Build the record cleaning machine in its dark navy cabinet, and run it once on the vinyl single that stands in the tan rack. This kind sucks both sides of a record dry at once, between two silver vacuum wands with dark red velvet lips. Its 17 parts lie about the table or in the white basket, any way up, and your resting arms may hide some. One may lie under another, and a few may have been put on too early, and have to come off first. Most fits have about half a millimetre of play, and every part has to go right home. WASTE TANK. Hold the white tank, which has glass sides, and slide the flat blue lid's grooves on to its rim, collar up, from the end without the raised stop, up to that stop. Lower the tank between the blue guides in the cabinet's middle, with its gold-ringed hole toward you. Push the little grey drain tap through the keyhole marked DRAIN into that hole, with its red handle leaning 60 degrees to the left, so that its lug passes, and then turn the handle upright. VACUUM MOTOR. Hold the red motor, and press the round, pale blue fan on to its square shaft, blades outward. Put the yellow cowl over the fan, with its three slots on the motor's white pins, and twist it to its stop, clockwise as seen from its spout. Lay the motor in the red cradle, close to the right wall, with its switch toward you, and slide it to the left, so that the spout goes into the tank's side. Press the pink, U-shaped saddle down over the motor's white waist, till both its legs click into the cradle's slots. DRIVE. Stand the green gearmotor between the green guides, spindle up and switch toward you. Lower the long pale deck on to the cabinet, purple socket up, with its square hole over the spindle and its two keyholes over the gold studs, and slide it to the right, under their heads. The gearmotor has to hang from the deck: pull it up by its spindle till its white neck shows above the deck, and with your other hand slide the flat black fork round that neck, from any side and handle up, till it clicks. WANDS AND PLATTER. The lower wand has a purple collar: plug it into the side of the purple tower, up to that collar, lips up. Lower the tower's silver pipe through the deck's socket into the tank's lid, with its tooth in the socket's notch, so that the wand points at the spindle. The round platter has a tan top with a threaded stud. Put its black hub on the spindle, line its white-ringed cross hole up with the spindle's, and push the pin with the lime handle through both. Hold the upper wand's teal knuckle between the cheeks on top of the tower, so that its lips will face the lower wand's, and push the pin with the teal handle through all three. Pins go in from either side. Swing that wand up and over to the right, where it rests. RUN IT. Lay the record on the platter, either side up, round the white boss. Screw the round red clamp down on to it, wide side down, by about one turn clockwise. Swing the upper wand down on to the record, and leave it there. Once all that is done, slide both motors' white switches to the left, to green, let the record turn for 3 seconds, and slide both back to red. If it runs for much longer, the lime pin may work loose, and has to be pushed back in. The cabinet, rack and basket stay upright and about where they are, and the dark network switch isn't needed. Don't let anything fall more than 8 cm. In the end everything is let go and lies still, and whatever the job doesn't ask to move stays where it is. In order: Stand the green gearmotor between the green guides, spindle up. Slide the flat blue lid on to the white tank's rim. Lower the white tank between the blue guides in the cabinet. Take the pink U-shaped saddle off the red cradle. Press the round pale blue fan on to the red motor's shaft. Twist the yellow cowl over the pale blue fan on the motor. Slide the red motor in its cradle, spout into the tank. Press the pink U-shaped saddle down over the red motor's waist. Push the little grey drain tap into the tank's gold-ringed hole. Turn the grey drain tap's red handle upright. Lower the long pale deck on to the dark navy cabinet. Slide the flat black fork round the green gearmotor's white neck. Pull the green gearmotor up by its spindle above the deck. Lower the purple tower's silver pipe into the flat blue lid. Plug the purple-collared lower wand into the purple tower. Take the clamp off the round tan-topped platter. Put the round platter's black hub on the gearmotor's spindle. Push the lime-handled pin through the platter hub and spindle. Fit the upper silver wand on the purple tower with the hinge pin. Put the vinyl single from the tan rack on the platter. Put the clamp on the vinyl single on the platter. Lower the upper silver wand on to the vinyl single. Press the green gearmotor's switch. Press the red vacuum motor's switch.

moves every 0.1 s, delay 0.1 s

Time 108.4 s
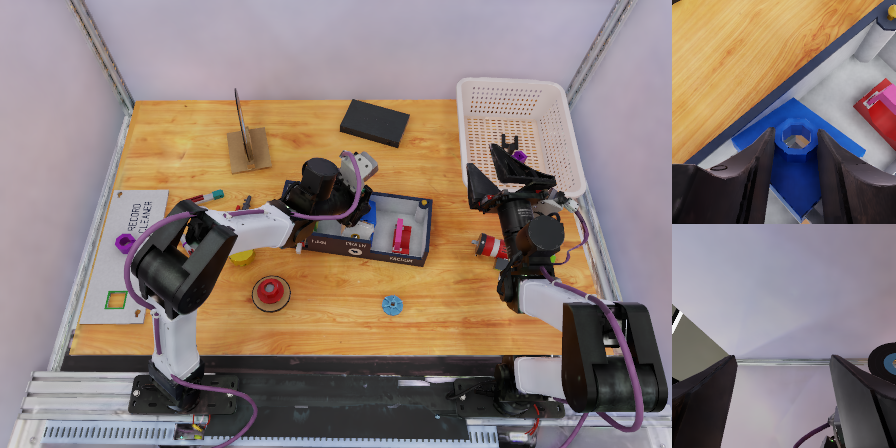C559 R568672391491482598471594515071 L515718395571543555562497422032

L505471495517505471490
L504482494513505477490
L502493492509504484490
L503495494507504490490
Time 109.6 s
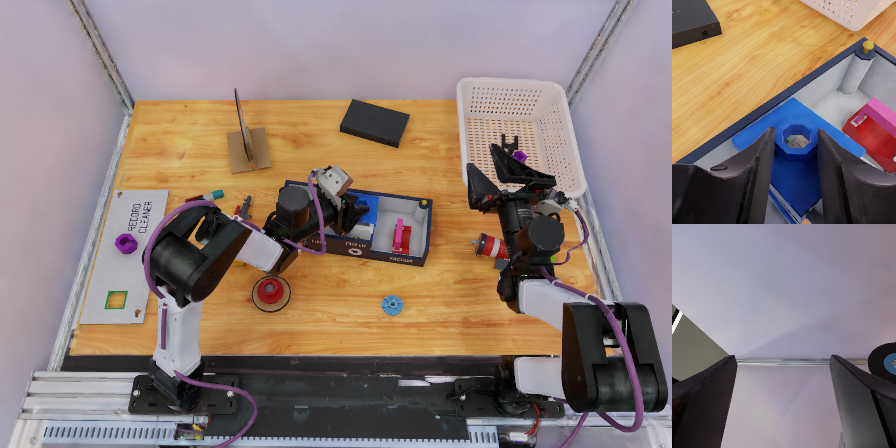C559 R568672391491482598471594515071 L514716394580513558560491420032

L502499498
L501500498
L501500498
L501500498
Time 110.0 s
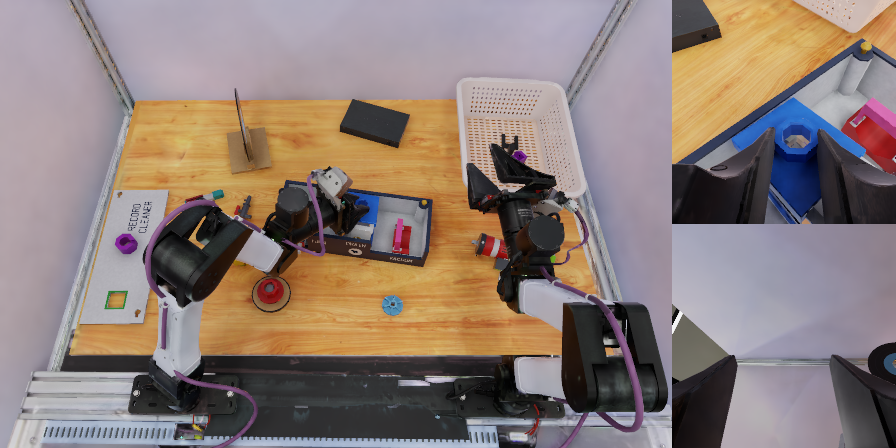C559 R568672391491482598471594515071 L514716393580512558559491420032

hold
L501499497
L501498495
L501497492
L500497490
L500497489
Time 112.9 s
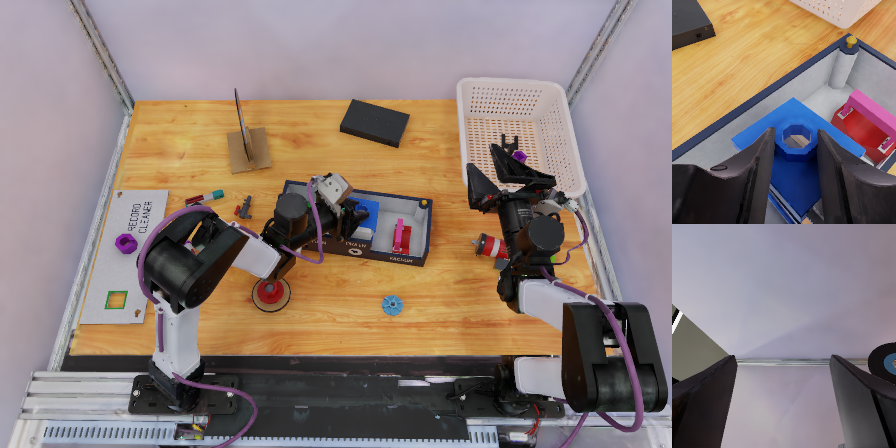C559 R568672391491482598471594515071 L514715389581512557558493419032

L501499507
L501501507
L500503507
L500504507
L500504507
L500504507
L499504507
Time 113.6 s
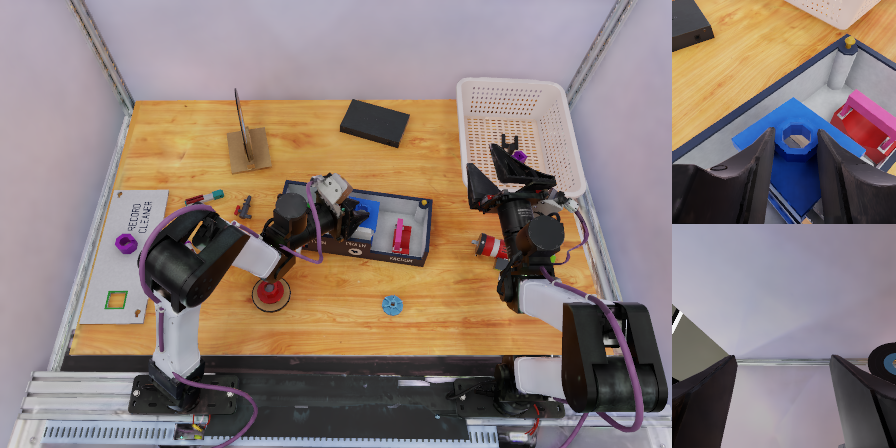C559 R568672391491482598471594515071 L514715389582512557558493419032

L499504507
L499504507
L500504507
L499504507
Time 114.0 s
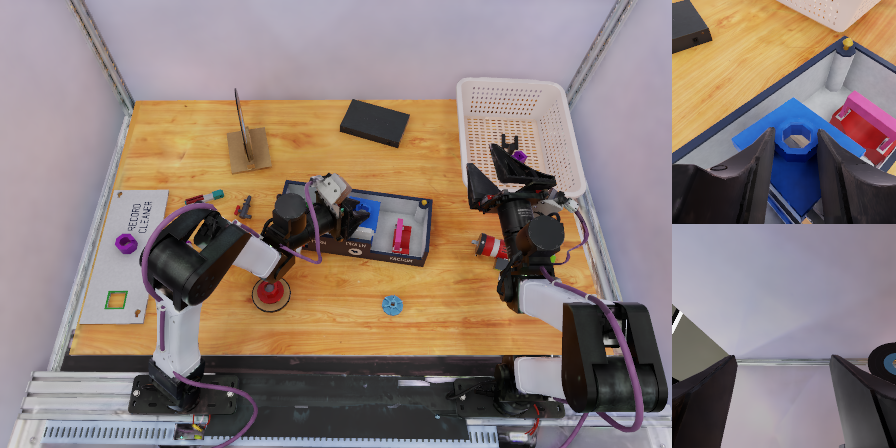C559 R568672391491482598471594515071 L515715390582510556556493418032

L499505507
L498505507
L498504507
L498502505499498502490
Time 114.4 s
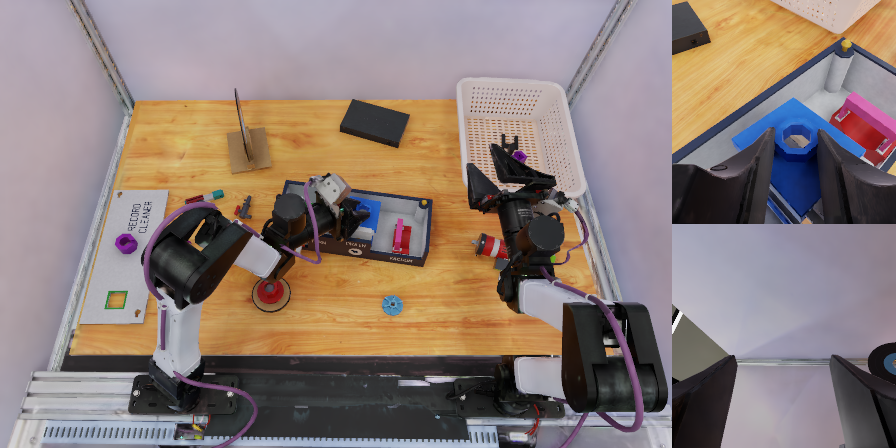C559 R568672391491482598471594515071 L515715390583509555556493417032

L498500503498497502490
L498497504498497502490
L498493504498497502490
L498489506499497502490
L498486507500497501490
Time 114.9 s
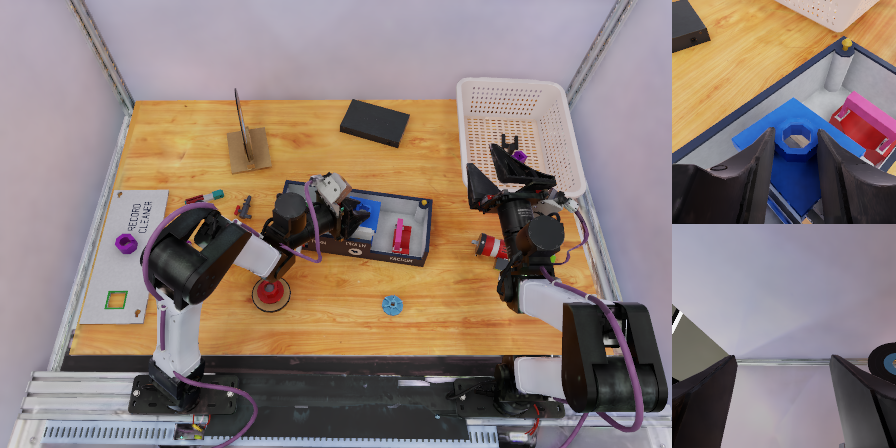C559 R568672391491482598471594515071 L515715390583511555556492418032

L498486507
L499486506502498499490
L498486506503498499490
L498485506503498499490
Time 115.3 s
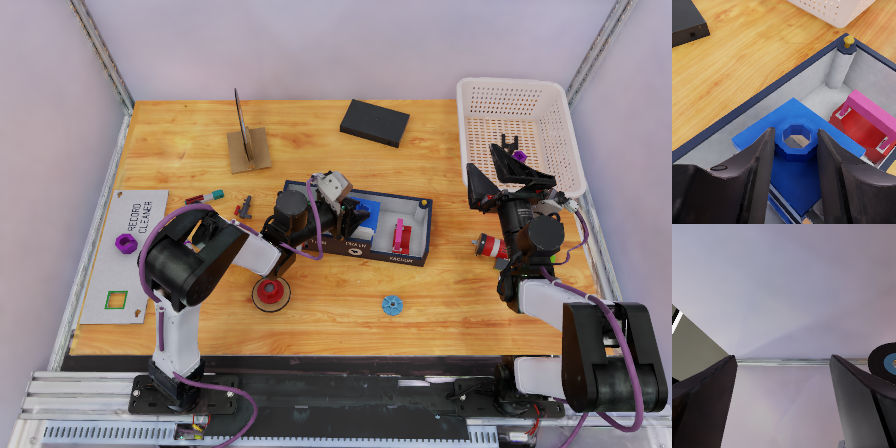C559 R568672391491482598471594515071 L515715390582513555556491418032

L499486506503498499490
L499486506503498499490
L499486506503498499490
L499486505503498499490
L500486505504499498490
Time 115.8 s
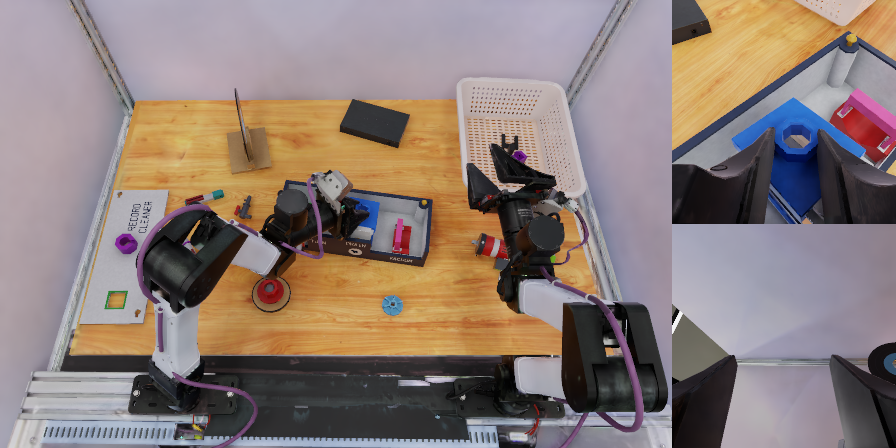C559 R568672391491482598471594515071 L514715390582514556557491418032

L501486504504500497490
L502486504504500497490
L503486503504500497490
L503486503504500497490
L503486503504500497490
L502487503504500497490
L502487503504500497490
L502488503504500497490
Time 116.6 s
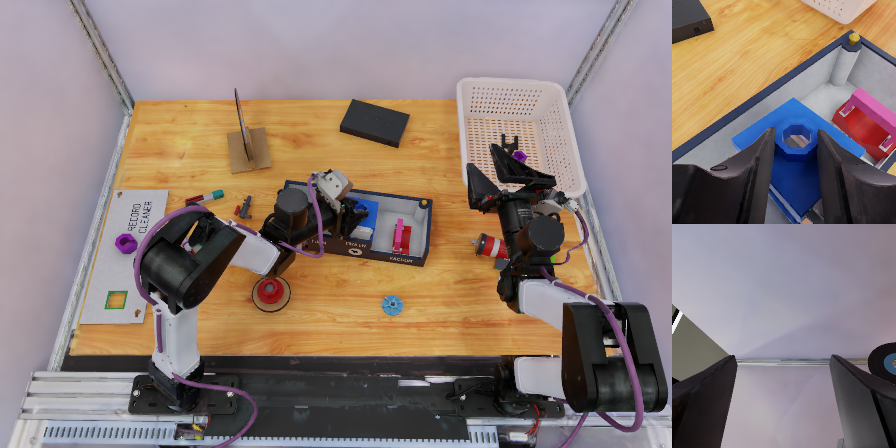C559 R568672391491482598471594515071 L514715390581515556558491419032

L502488503504500497490
L502489502503500497490
L502492502503500498490
L501494501
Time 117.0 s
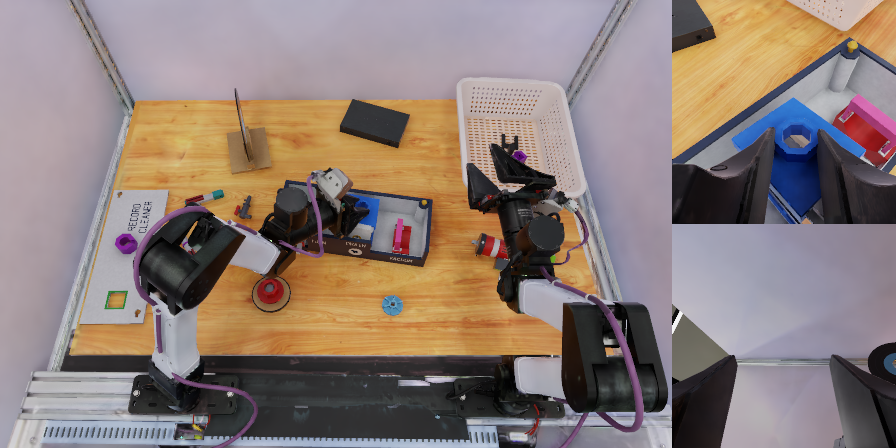C559 R568672391491482598471594515071 L514713391581513557558492419032

L500498501
hold
L499502500
L500503499
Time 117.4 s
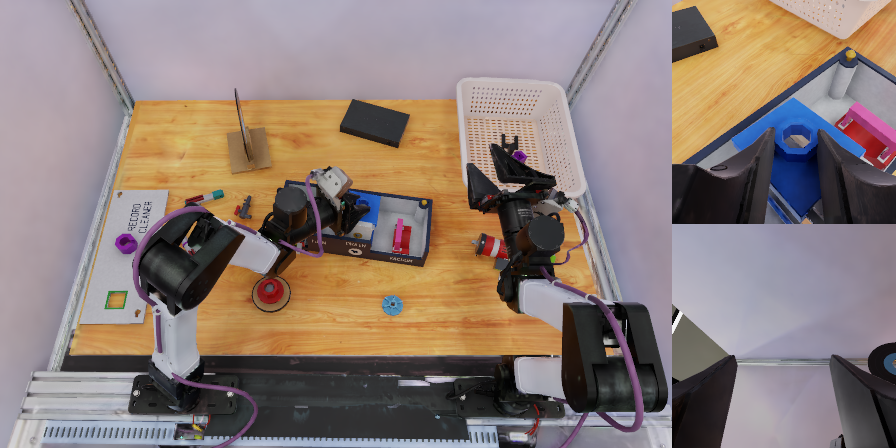C559 R568672391491482598471594515071 L515712391582511557558493419032

L500503499
L499503501
L499503503499500500490
L499503504
L499504504
L499505504499499500490
L498507503
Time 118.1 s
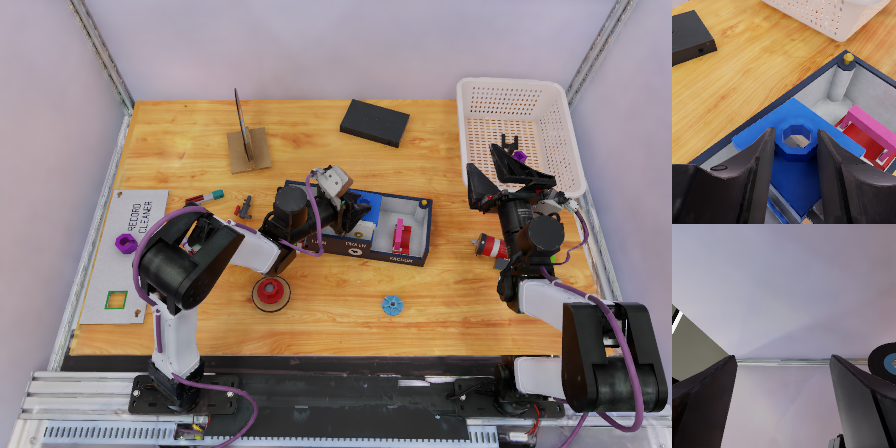C559 R568672391491482598471594515071 L515711391582510556557493418032

L498509503
L498512503499499500490
L498515503
L498519502
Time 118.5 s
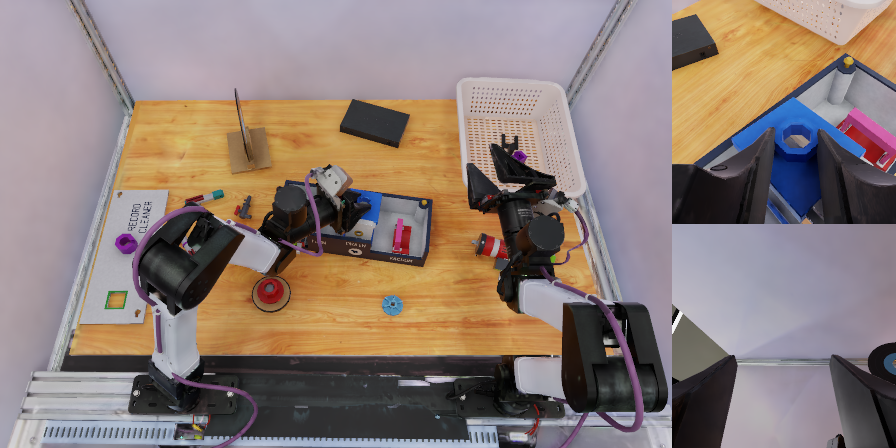C559 R568672391491482598471594515071 L515710392582508556557494418032

L498524501497499501490
L497528501495499502490
L497526500495499503490
L496524500495499503490
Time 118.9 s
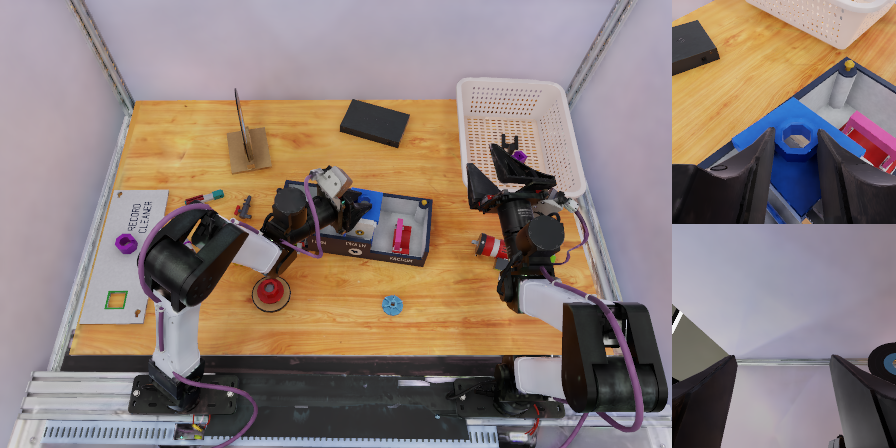C559 R568672391491482598471594515071 L515710392582506556557494418032

L496521500495499502490
L496521500495499502490
L496521500495499502490
L496522499495499503490
L496521499495499503490
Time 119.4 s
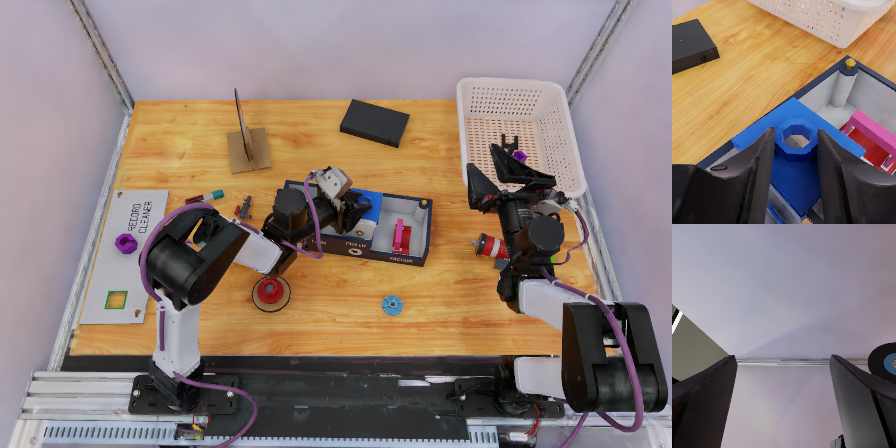C559 R568672391491482598471594515071 L515712392582507557557494418032

L497515499496499502490
L498509498
L498506498
L498505498
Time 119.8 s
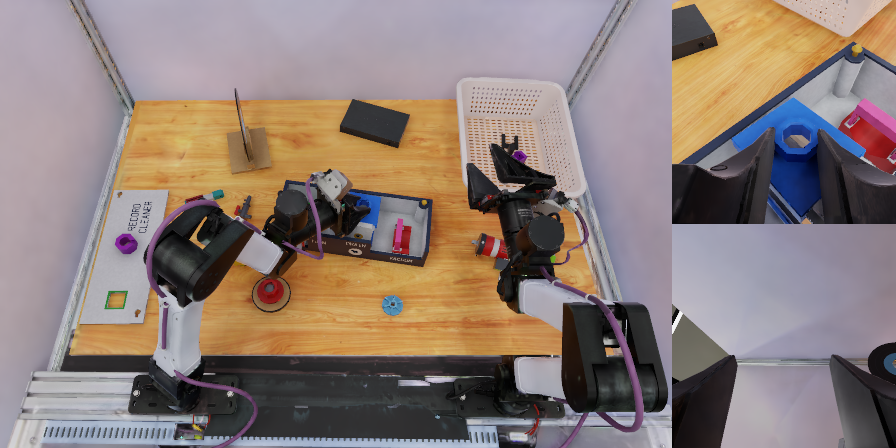C559 R568672391491482598471594515071 L515715392582509557557493418032

L498505498
L498504499
L499502500
hold
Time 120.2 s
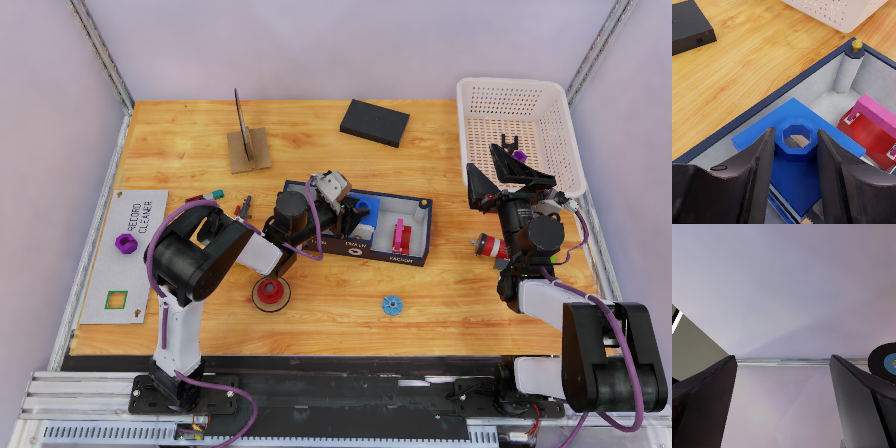C559 R568672391491482598471594515071 L515716392582510557557493418032

hold
L499501499
L499501499500499500490
L499502498
L499502497
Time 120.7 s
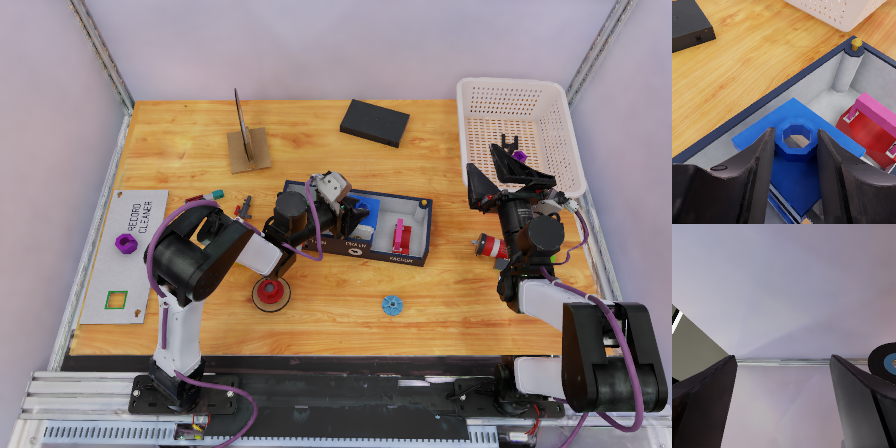C559 R568672391491482598471594515071 L514716391582511557558492419032

L500500498
L501499499
L501497500
L502497499
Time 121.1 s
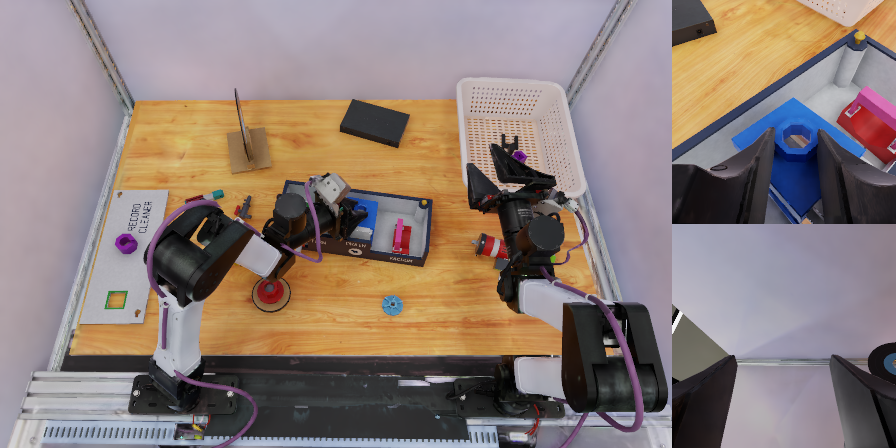C559 R568672391491482598471594515071 L514717391581512557558492419032

L502497499
L502497499
L501497500
L501498500
L501498500
hold
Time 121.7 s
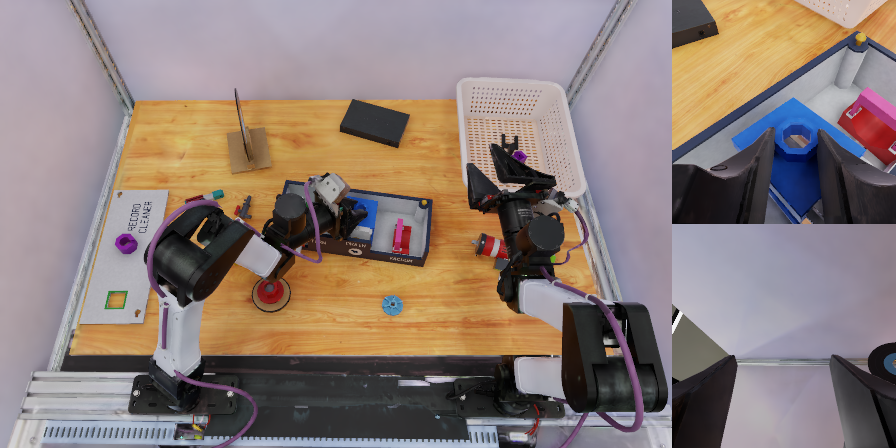C559 R568672391491482598471594515071 L514717391581511558559492419032

hold
hold
hold
hold
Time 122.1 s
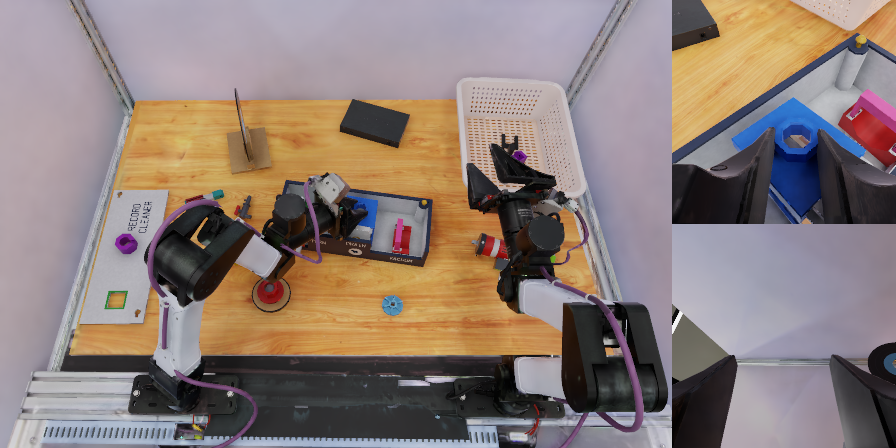C559 R568672391491482598471594515071 L514717391581510558559492419032

hold
L502500499
L503501499
L503501499
L502502499501501500490
L501502500
L500502501502500499490
L500503500
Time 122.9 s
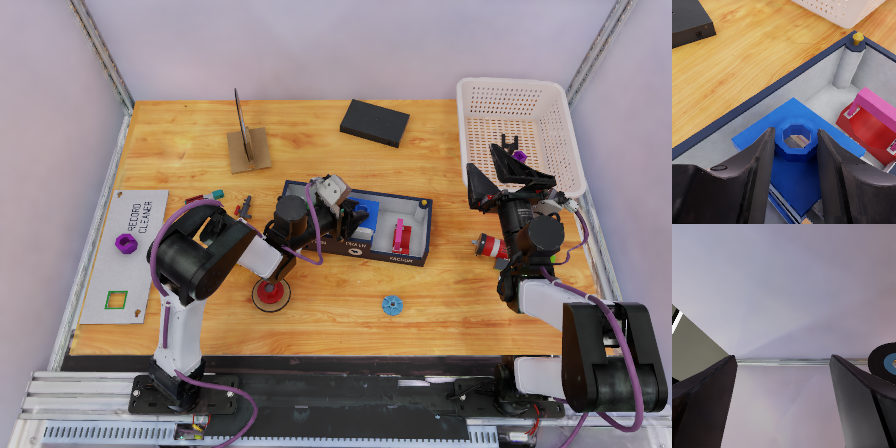C559 R568672391491482598471594515071 L514717391581510557558492419032

L499503500503500499490
L499504499
L499505499
L499504500
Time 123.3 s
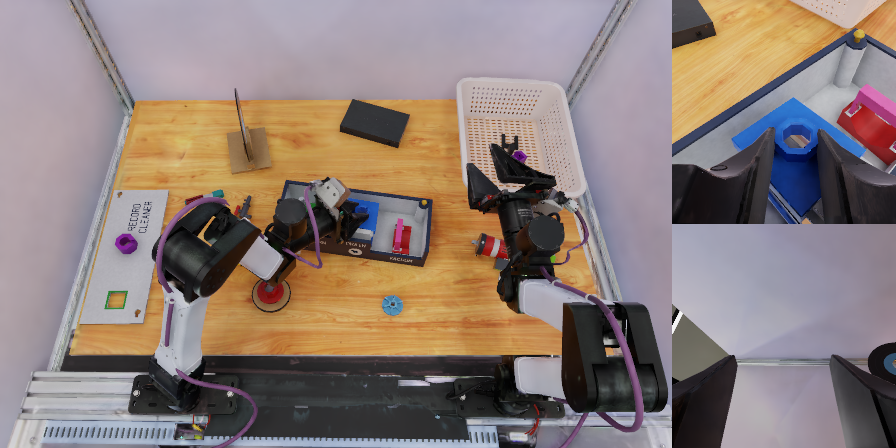C559 R568672391491482598471594515071 L514719391581508558558493419032

L499504500
L499504500
L499504500
L499504500
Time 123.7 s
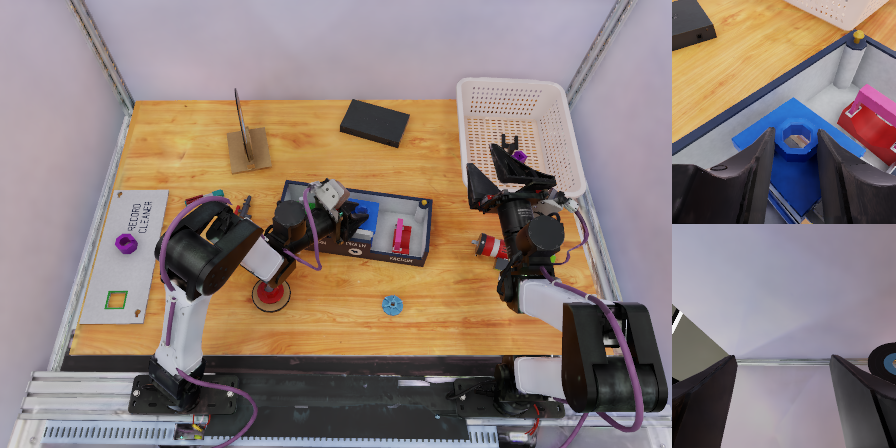C559 R568672391491482598471594515071 L514719391581507558558494419032

L499504500
L499503500
L499503500
L499503500
L500503500
L499503500
L500503500
L500503500
L499503500
L500503500
L500503500
L500503499
L500503500
L500502500
L500502500
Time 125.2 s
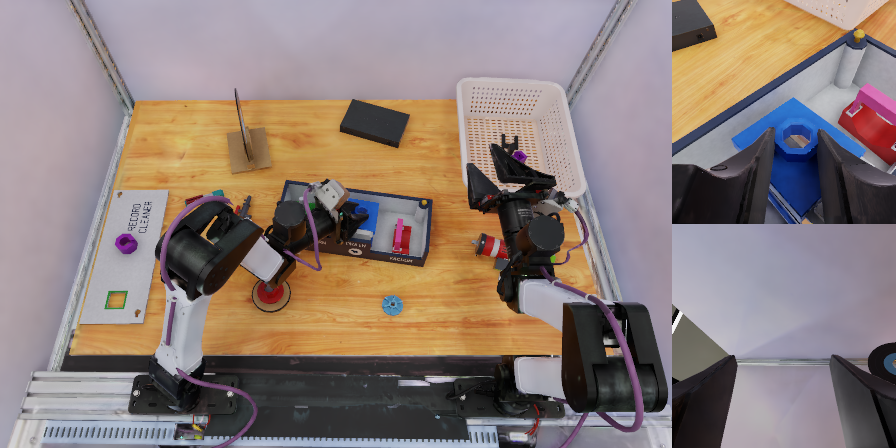C559 R568672391491482598471594515071 L514719391581507558558494419032

L500502500
L500502500
L500502500
L500502500
L500502500
L499502499500500500490
L499501499502500500490
L499502498
L499503498501500500490
L498503498500500500506
L498503498
L498503498
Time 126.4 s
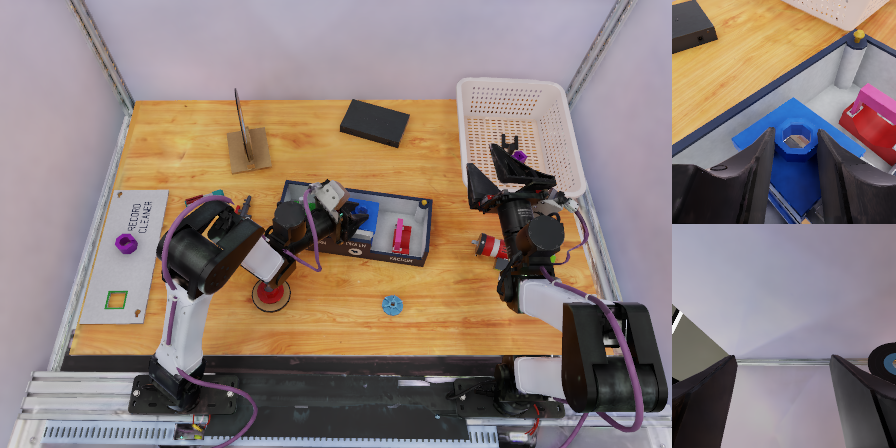C559 R568672391491482598471594515071 L514719391581506558558495419032

L498503498
L498503498
L498503498500500500514
L499503498
L499503498499500500496
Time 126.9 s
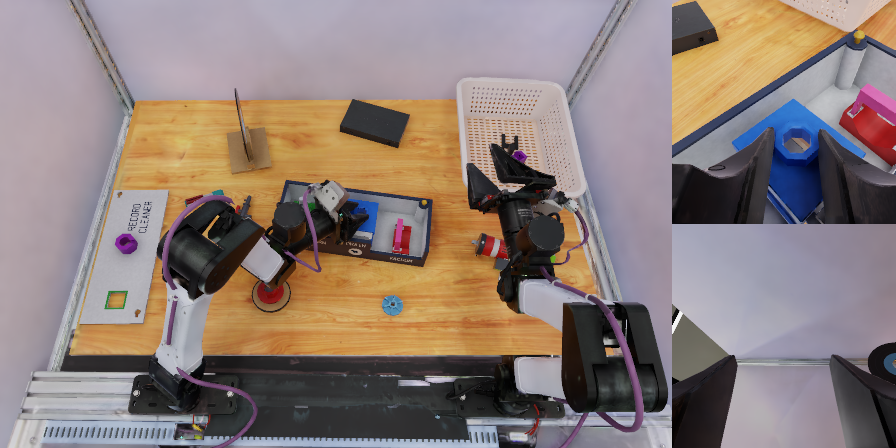C559 R568672391491482598471594515071 L514719391581505558558495419039

L500504498499501501487
L500504498498501501490
L499504499
L499504500
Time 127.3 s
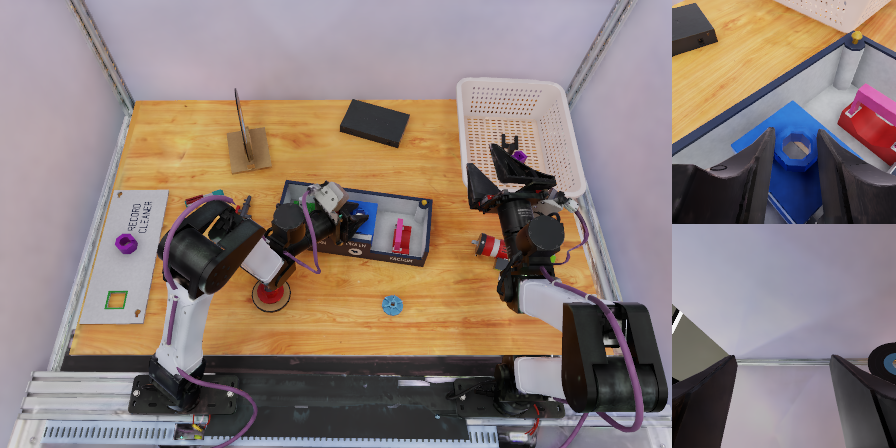C559 R568672391491482598471594515071 L514719390582505558558495419032

L499504500
L499504499
L500504499
L500504499
L500504499
L500503499
L500504499499500501512
L500503499499500501511
L500503499499500501509
L502503497
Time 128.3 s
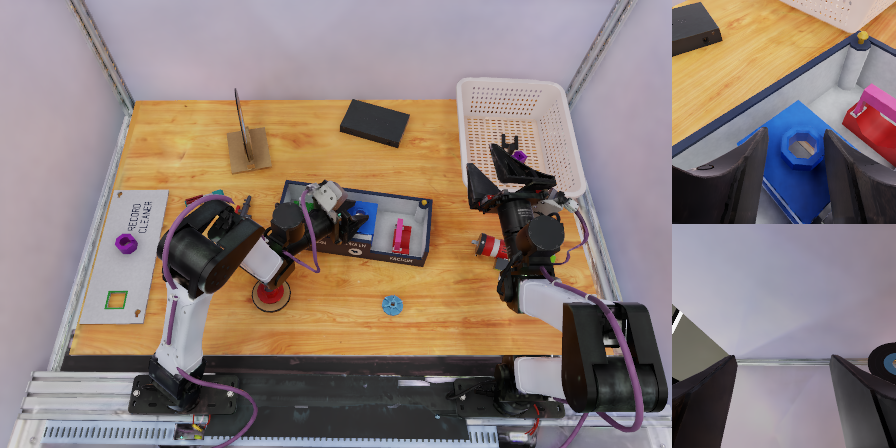C559 R568672391491482598471594515071 L513719391581505559559495419043

L502503497
L502503497
L502503497
L502503497
L502503497
L501503497
L502503497
L502503497
L502503497
L502503497
L500513496492501509500
L498524494485501517500
L499517495484501519500
L501509496486501519500
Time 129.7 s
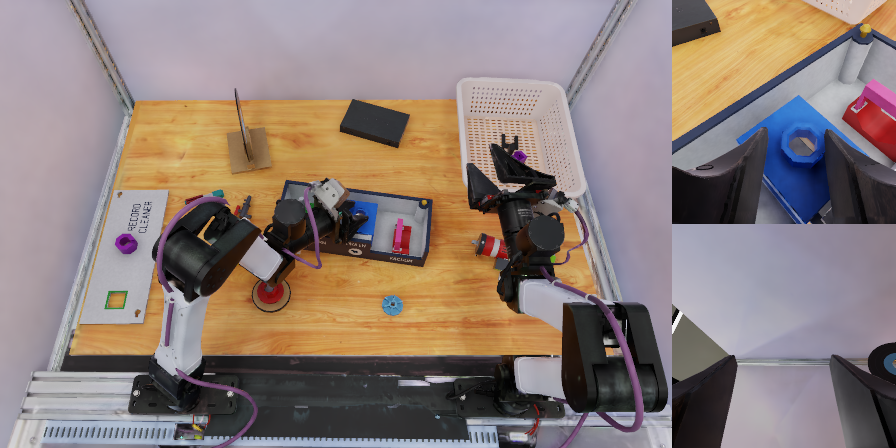C559 R568672391491482598471594515071 L513720391580513558559494420043

L505501495492501512500
L509495495497500506500
L509495494
L509494494
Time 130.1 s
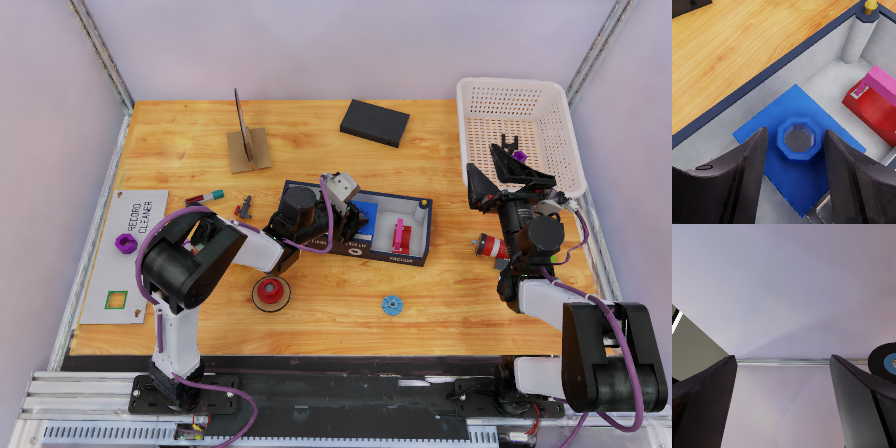C559 R568672391491482598471594515071 L514721390578526557559496420043

L508494493
L507494493
L506494492499501498500
L505494492498502498500
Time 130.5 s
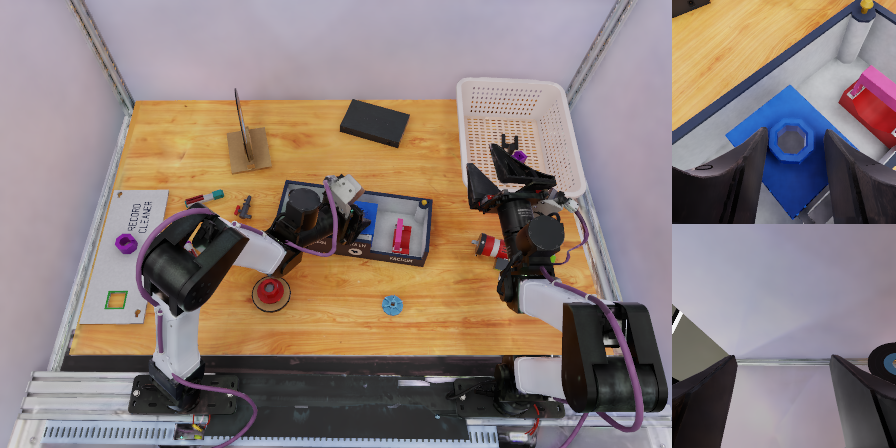C559 R568672391491482598471594515071 L515721389577527557560497420043

L505494493499502498500
L504494493
L504494494
L504494494
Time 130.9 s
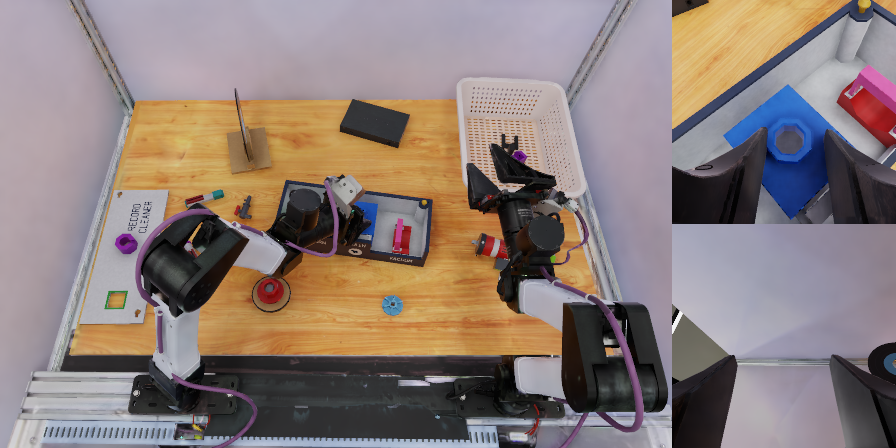C559 R568672391491482598471594515071 L515721389578527557560497420043

L504494494499501498500
L504494494
L504495495
L504495497
L504495498
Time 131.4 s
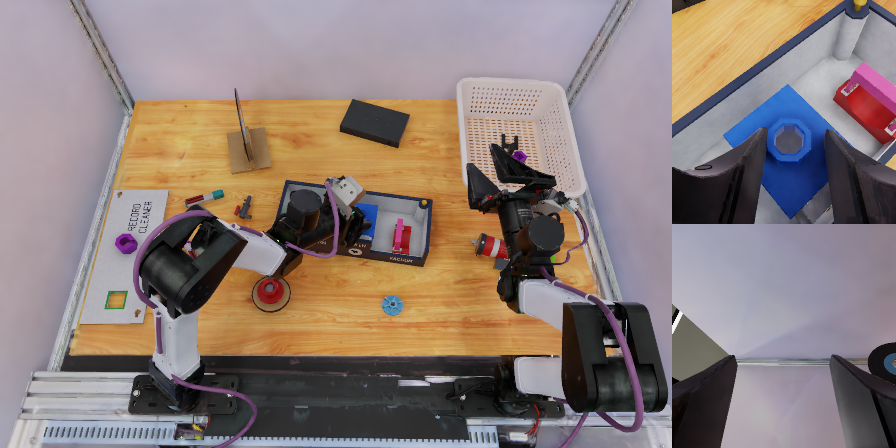C559 R568672391491482598471594515071 L515721388578528556560497420044

L504495498
L503495498
L503495498
L503495498
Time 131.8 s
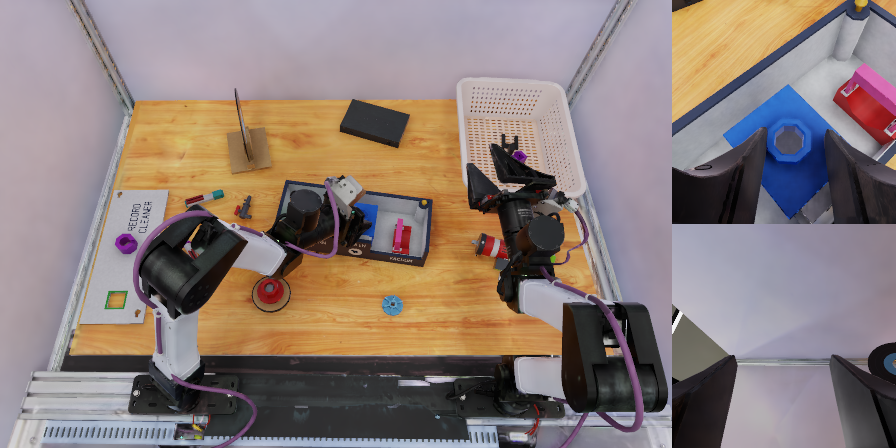C559 R568672391491482598471594515071 L515721388577528557560496420044

L503496498
L503496499
L503496499
R497512501493500494513 L501497500
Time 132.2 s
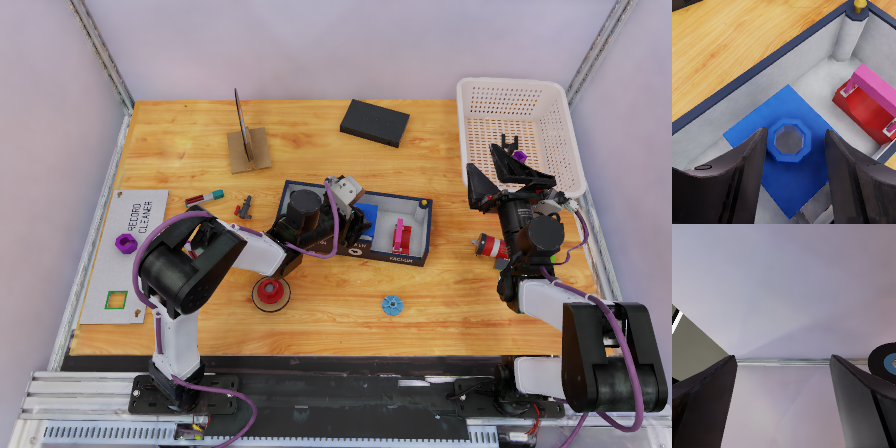C559 R568672391491482598471594515071 L515721388577528557560495420044

R493525502487499487513 L500498501500502499500
R488536499480498475511 L498493502499502500500
R484541496476495465500 L497488503
R480541493474491456500 L495478503
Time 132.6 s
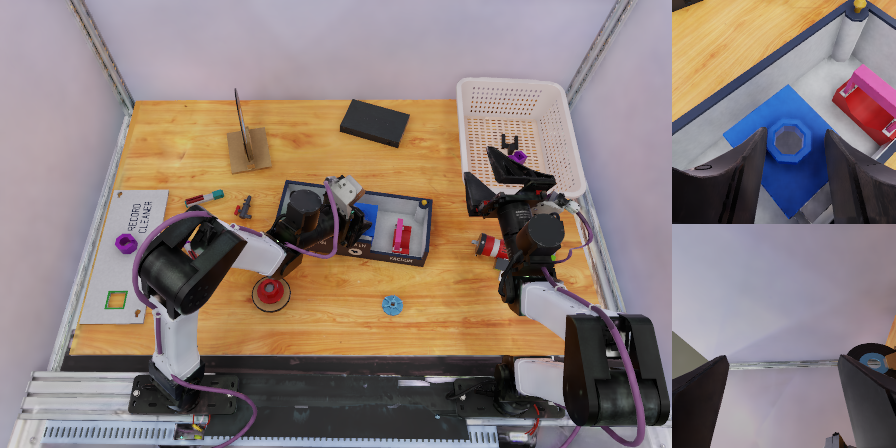C559 R567677391490492599481598506084 L515720388577528557560495420044

R476538491473487450500 L494471503
R475541488472482445500 L490469503
R475546485471478442500 L486469505502500499500
R477547483472474440500 L482473507504498499500
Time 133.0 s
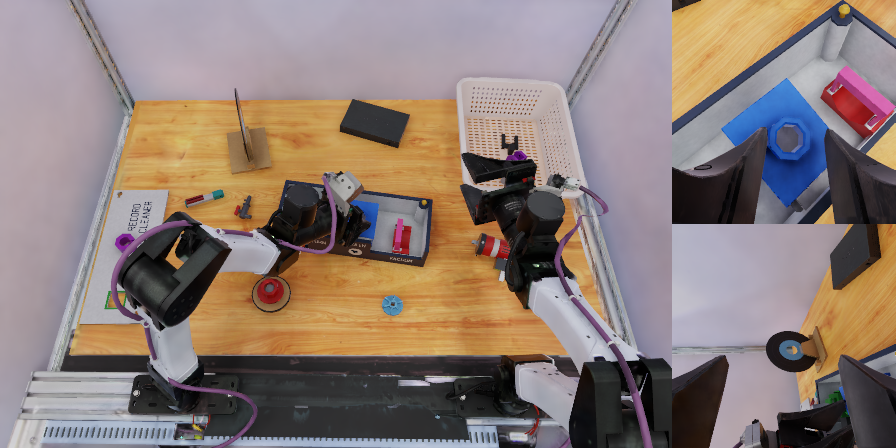C559 R561682389482517597524596488084 L514715385579530554558493419044

R479546481473470440500 L478477508505497499500
R480546481474466441500 L473482510505495500500
R482545480476463442500 L470484513505493501500
R485542479478459444500 L467483515505492501500
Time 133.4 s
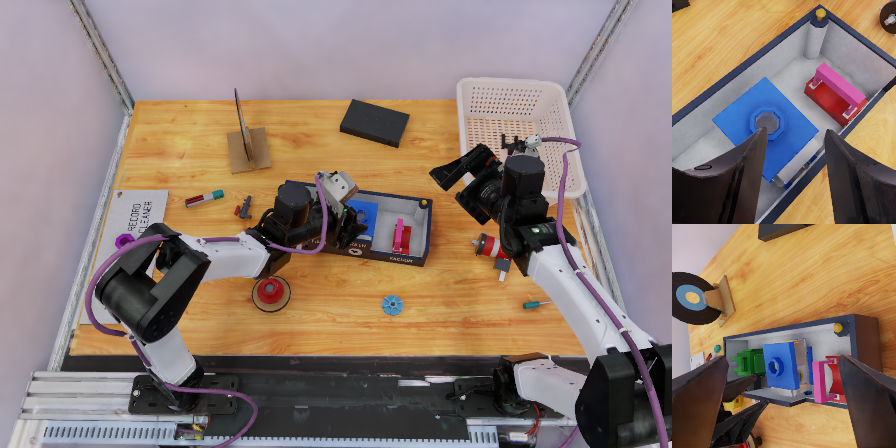C559 R552689387473547584573567486084 L512711380581530550555490417044

R487538479479456446500 L467482516506492501500
R488535480480453449500 L468482515506492501500
R489532480481451451500 L468484515506492501500
R489532478481448454500 L467485513506492502500
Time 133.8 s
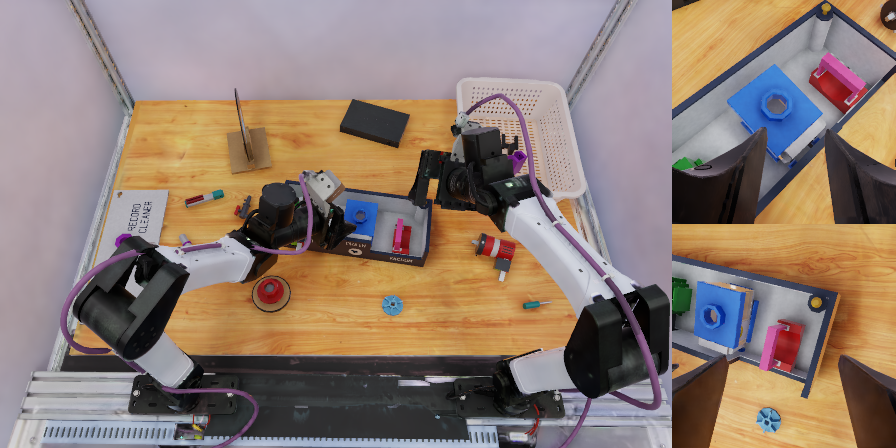C559 R544697385471573561595526514084 L506707378580530551556490418044

R490530478481446457500 L466485513506492502500
R491527479480445461500 L464483512506492502500
R492525480480444464500 L463483511506492502500
R493523480480446468500 L461484509505492503500
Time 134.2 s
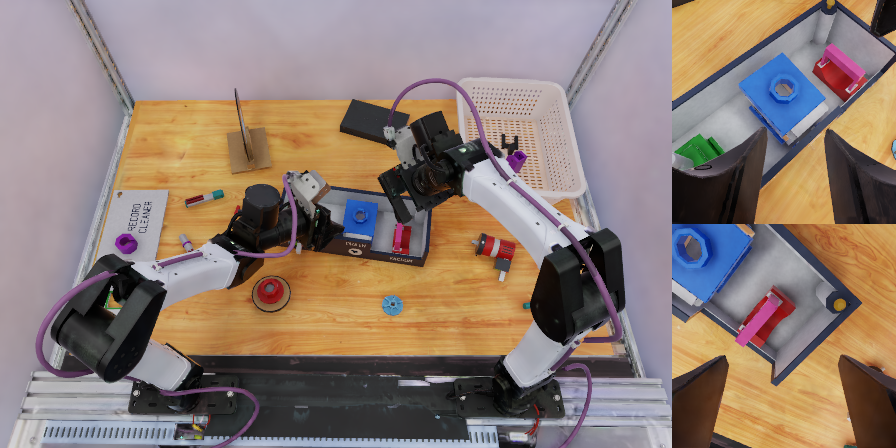C559 R537705383477591536581498559084 L499704376580530553558489419044

R494521479480448471500 L460485508505493504500
R495518480481452475500 L456485505504493504500
R495516483481456478500 L453485503504493505500
R497512485484465482500 L445484502504491505500
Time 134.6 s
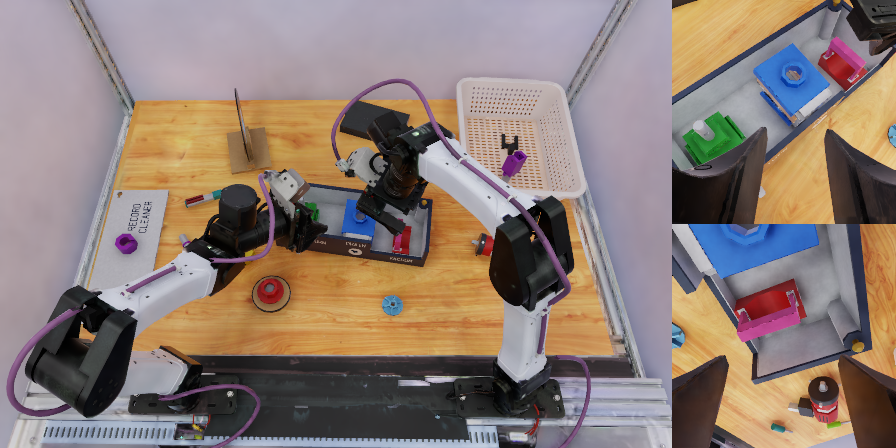C559 R531712382488598514543493590084 L490699373578529555560487421044

R499510487486472486500 L440481502504490505500
R503505487490483490500 L429483510505482505500
R505501489493490493500 L421485517505476506500
R505499490495495494500 L413492526505468506500
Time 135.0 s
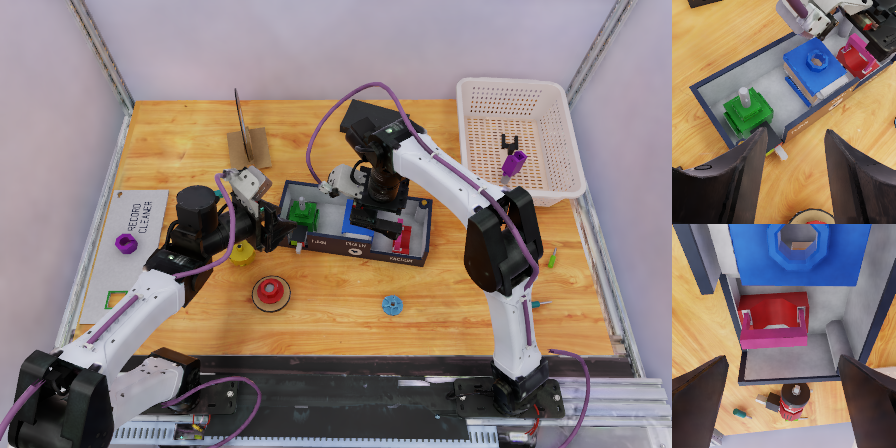C559 R528715381495600503519498598084 L474691372573527563568488427044

R505499491496497495500 L407495533505463507500
R504499491496498495500 L409497541505462507500
R504500490495498496500 L411495547506462507500
R504500490495498496500 L426493561506468506500
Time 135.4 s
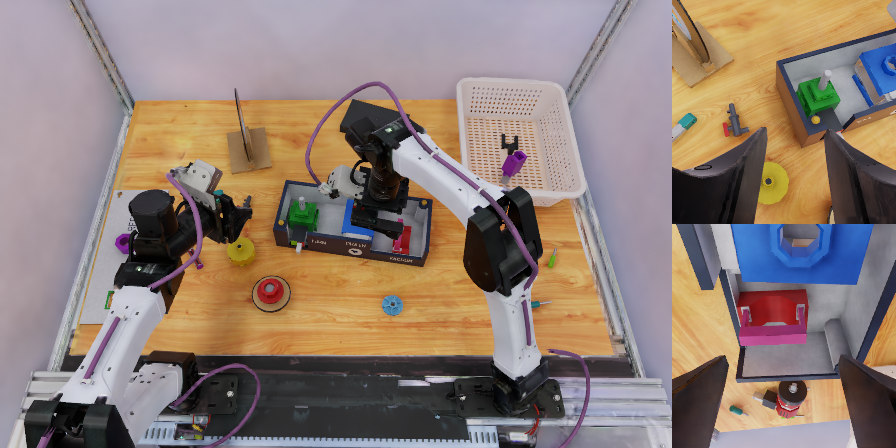C559 R529715381496600503518498598084 L452690377551527582586490450044

R504501490495498496500 L439487574508473506500
R504501491496498496500 L454480588509479506500
R503501493497499497500 L461472597511482506500
R503500496 L464466597513483506500
